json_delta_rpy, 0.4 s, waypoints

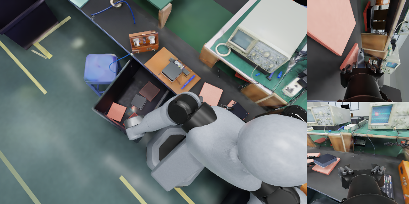R 303 -322 137, 78 24 -57, 29 -96 -1, 90. L 332 -9 56, 70 -64 -31, 35 -8 94, 33. Camera -192 189 1114, 19 19 -96, 69 -72 0

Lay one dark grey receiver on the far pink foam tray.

{"left": {"position": {"x": -4.2, "y": 2.3, "z": 2.2}, "rotation": {"roll": 12.0, "pitch": 4.1, "yaw": -1.3}, "grip": 0.67}}
